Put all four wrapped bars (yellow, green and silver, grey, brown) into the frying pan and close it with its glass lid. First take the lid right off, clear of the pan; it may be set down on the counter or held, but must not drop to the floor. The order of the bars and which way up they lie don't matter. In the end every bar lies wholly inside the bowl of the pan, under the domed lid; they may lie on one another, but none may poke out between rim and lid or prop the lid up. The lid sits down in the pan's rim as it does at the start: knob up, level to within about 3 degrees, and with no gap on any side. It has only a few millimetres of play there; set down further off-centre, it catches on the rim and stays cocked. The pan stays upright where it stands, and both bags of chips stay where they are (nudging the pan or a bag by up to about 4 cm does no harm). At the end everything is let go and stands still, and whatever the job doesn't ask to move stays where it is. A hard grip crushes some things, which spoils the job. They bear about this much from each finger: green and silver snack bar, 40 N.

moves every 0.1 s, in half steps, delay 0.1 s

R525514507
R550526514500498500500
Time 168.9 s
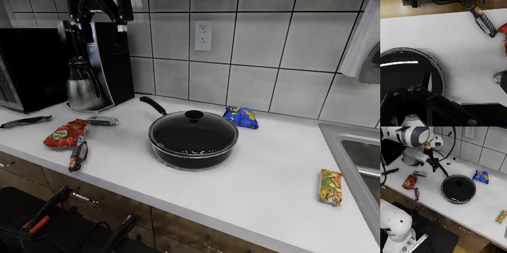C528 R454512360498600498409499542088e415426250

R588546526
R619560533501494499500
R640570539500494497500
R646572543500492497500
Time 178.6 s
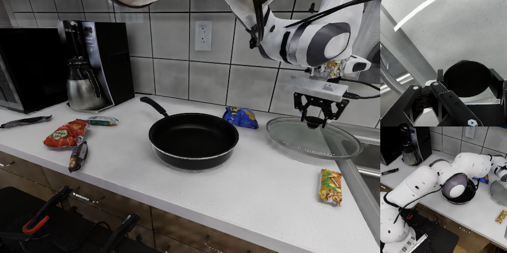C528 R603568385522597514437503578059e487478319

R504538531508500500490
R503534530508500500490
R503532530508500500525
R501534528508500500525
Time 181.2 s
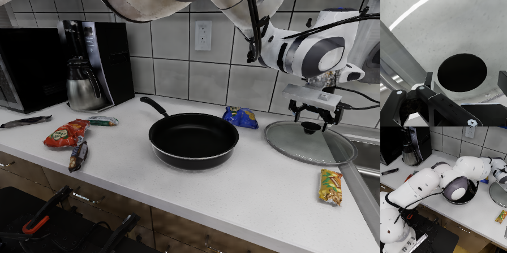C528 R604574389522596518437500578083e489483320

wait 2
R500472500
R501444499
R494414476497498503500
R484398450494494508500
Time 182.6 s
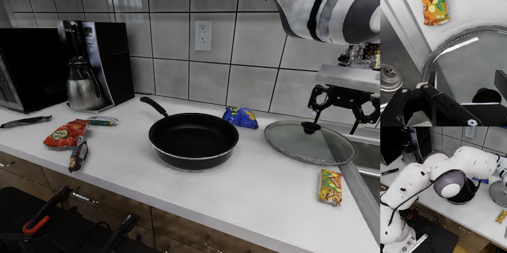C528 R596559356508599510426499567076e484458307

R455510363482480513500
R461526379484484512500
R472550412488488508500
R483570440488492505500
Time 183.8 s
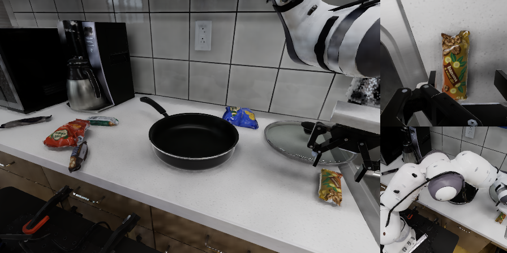C528 R585573331497600501418497557076e483454301

R527506497
R523506498
R518506500
R511504501
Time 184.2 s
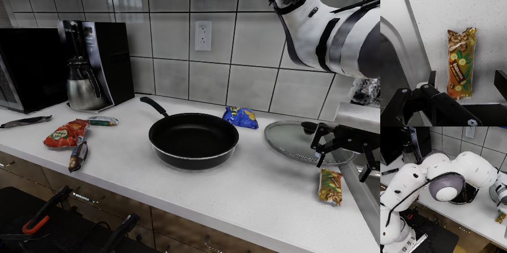C528 R587573331499600500417499556076e484455301

R504502502
hold
R497498503
R496496501
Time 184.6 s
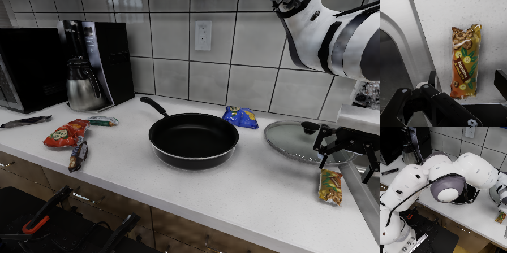C528 R589574331500600500418500557076e485456302

R496498498
R496498498
R496498498
R496498498
R496498498
R496498498
R496498498
R496498498
R496498498
R496498498
R496498498
R490514501
R486530502
R487548504
R491564505
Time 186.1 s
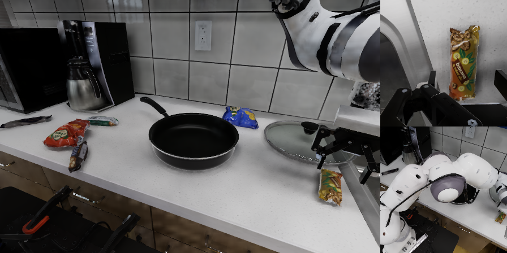C528 R587575331499600500418499557076e485456302

R503562506
R508558506
R511540506
R514524506
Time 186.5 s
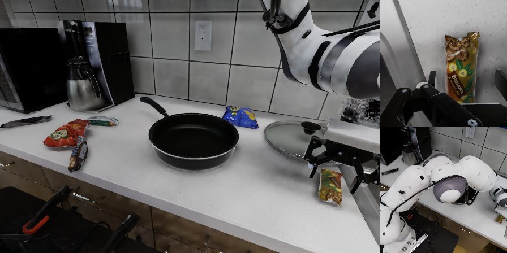C528 R585583331497600499418498557076e486459303

R515512508
R515506508503500495500
R515506508503500495460
R515506508503500495460
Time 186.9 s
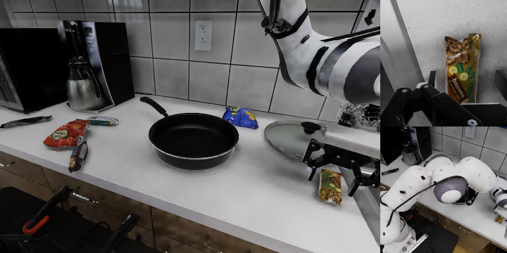C528 R585584331497600499418499557074e487460303

R511508506502500496460
R507508505501500499460
R505506503501500499460
R503504503501500499460
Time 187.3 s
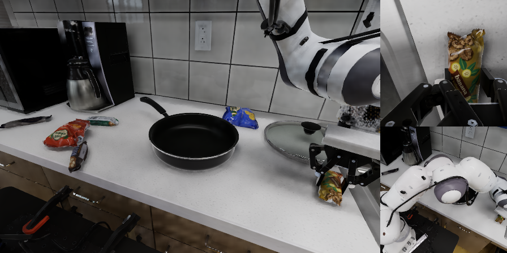C528 R586584332499600499418500557037e487460303

R503502503503500500469
R501502501501500501470
R500502503501500501470
R500502503500498500470
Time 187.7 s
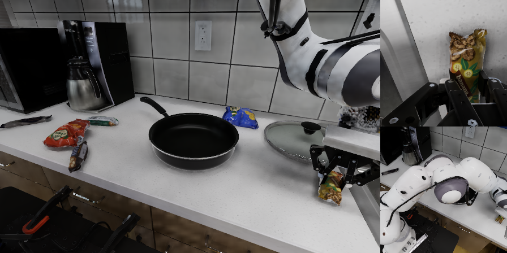C528 R587585332500600500418500557030e487460303

hold
hold
hold
hold
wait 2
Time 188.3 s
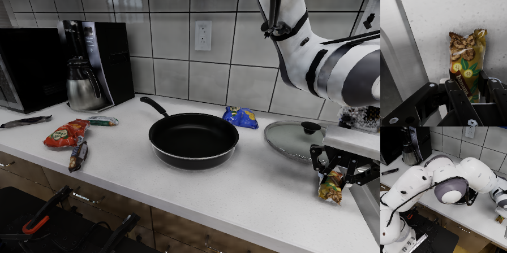C528 R587585332500600500418500557030e487460303

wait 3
R499472499
R499442499
R497398500
R493356498
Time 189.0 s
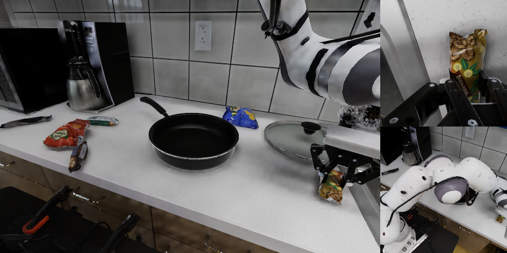C528 R588583333500600500417500556030e487459303

R460336506498506504490
R427334512497510503490
R385376525497516503490
R348420532494520503490
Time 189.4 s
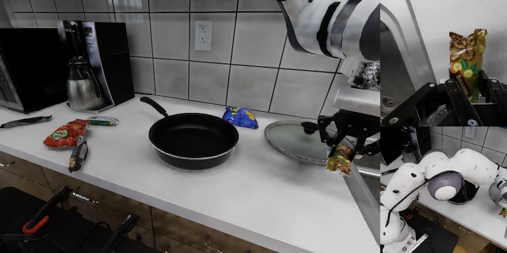C528 R586565337500600503418499557030e481452302

R324458535493524504490
R317476533493524501490
R323480530495526497490
R326478528496526496490
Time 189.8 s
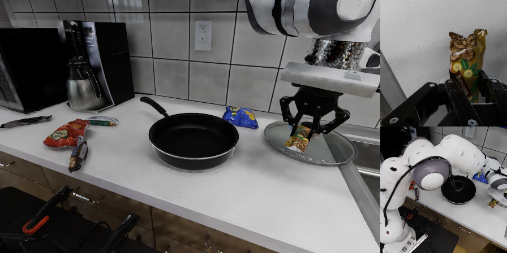C528 R565560347498600501424497565030e469441302

R330474526496526496490
R331472528497526497490
R333470529499526496490
R334472531499526496490
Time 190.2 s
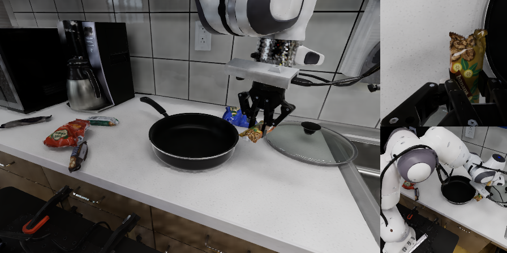C528 R542560356497600500432498573030e457434301

R346480529499524493490
R357488524499522493490
R392516511500518494490
R422542500499516496490
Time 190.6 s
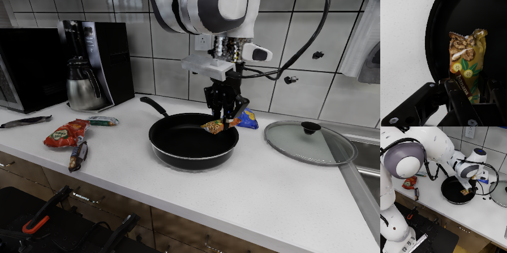C528 R520561365497600500439498580030e449429299

R460564485499512496490
R487578479499508496490
R497584481499506496490
R498586483500506497490
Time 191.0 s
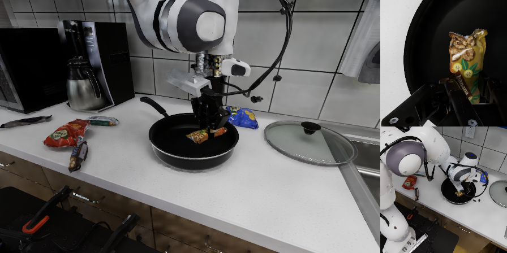C528 R513570365498600500442499582030e449430302

R496570487
R495554488
R496526493
R497506494
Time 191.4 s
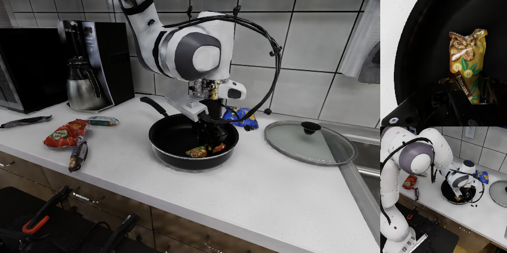C528 R513583363499600499444500583030e453435308

R499492496
R497492494
R497492494501502499520
R497492494501502499520
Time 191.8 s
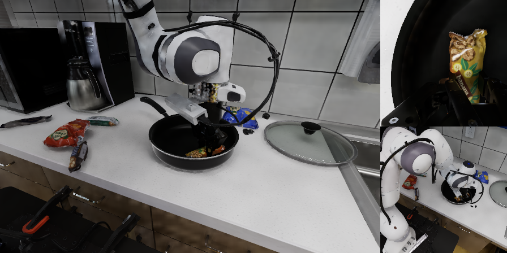C528 R513584364499600499444500583030e454435309

R496492493501502499520
R495492494500500500512
R493490495
R496490498
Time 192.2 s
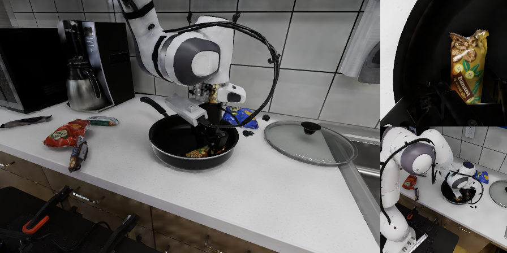C528 R513584363499600500444500583051e454435308

R496492498
R497496497
hold
hold
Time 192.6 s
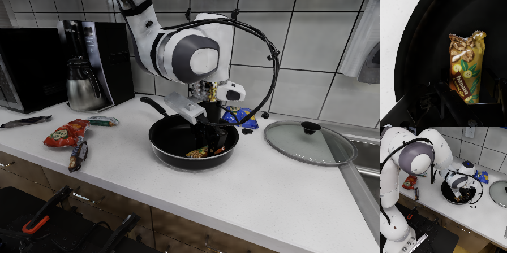C528 R513582363500600500444499583051e453434307

hold
hold
hold
hold
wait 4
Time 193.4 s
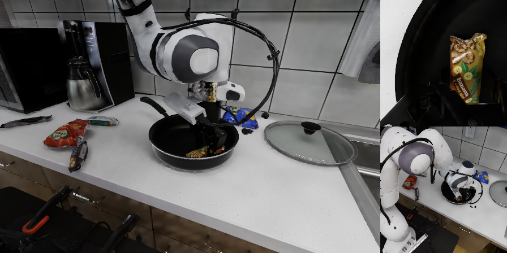C528 R512583363499600500444500583051e453434307

hold
R504500502
R504470502
R504442502
R501400501
R497368500
